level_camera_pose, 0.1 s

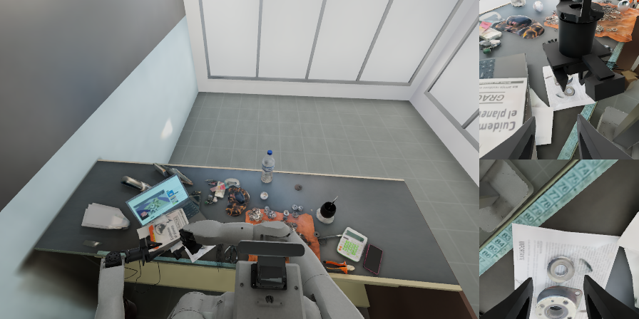R -265 1210 434, -2 100 -3, -71 1 71, 44. L -409 1101 400, 84 38 40, 43 0 -90, 38. Camera 1247, -1 74 68, 100 1 0
R434803358498600497429501571044 L398775350584538540543500410038

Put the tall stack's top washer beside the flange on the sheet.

R434791359497600497429500571046 L398775350584538540543500410039
